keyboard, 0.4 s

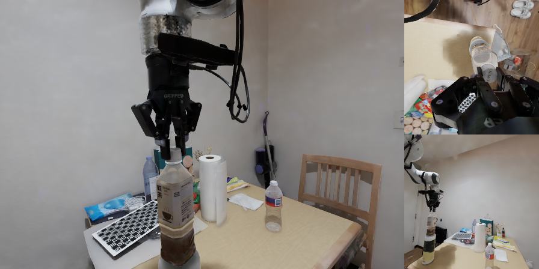R -57 80 355, 0 100 0, -71 0 -71, 31. Camera 515, -1 14 99, 100 4 0

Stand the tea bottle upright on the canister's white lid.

> w1 x25
